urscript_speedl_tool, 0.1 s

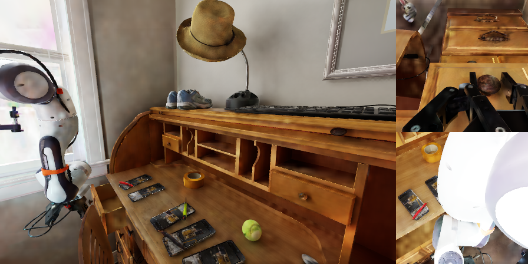R -521 575 701, 30 92 25, -65 0 76, 32. Camera 638, 0 19 98, 100 0 0

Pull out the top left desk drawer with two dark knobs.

speedl(in_tool([0.159, 0.000, -0.050, 0.02, 0.27, 0.02]), a=5)
rq_move(255)
